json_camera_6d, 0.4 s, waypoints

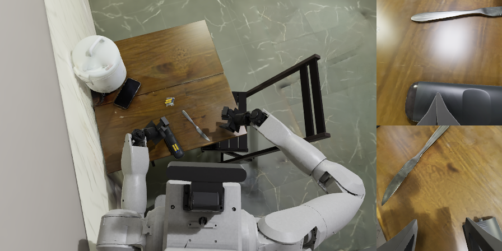R 173 -20 1411, -68 6 73, 28 -90 34, 52. L -117 21 1422, 55 -16 82, 56 80 -22, 0. Camera 1393, 0 -31 -95
{"right": {"position": [0.173, -0.020, 1.411], "rotation": [-0.678, -0.432, -0.595, 0.278, -0.900, 0.336], "gripper": 0.052}, "left": {"position": [-0.117, 0.021, 1.422], "rotation": [0.615, -0.583, -0.531, 0.564, 0.796, -0.220], "gripper": 0.000}}

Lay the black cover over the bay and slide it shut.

{"right": {"position": [0.248, -0.067, 1.433], "rotation": [-0.742, -0.264, -0.616, 0.077, -0.947, 0.312], "gripper": 0.078}, "left": {"position": [-0.126, 0.040, 1.442], "rotation": [0.633, -0.613, -0.474, 0.576, 0.781, -0.241], "gripper": 0.000}}
